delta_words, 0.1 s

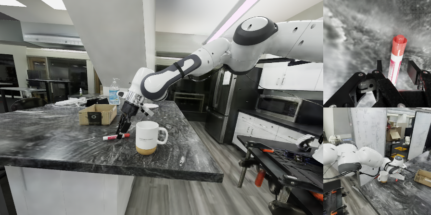R -190 254 488, -34 93 -16, 44 0 -90, 42. Camera 273, 2 21 98, 100 -8 0

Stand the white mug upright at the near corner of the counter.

R right 1 up 14 cw 1 tipright 1 close 1
